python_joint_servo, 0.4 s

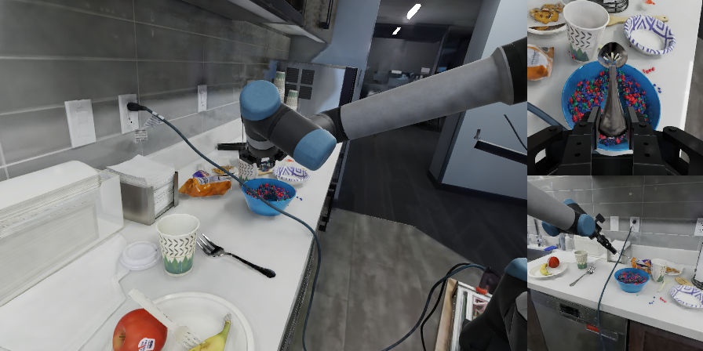R joints -174 -75 103 -139 -133 43, 616 25 190, 33 -65 -68, -76 -61 22, 22. Camera 204 652 460, 51 -77 -38, -81 -58 10
arm.servo_j([-3.044, -1.308, 1.792, -2.421, -2.321, 0.755])
arm.gripper.move(0.022)

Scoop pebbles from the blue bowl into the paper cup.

arm.servo_j([-3.031, -1.341, 1.887, -2.517, -2.298, 0.858])
arm.gripper.move(0.000)
